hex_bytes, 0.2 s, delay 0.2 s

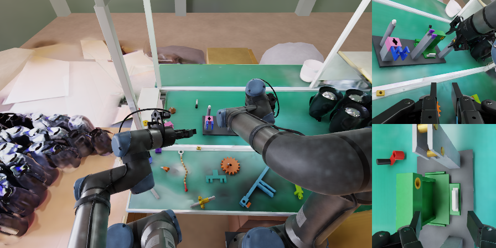R 356 744 700, 28 89 36, -3 38 -92, 58. L 17 608 475, 73 45 51, 68 -59 -44, 20. Camera 914, -1 76 65, 100 1 0

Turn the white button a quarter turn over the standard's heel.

78589F9C9800800800553800800800800800800C4C
